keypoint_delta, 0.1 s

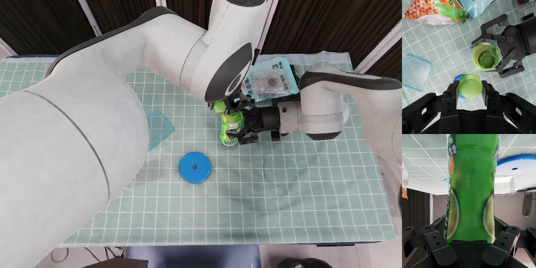R 94 718 320, -97 26 0, 0 -1 -100, 61. L 59 584 307, -1 100 -3, 91 0 -42, 33. Camera 842, 2 93 37, 100 -2 0

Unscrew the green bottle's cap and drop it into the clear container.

R521494502500498526499499478 L444507474466499513538499500
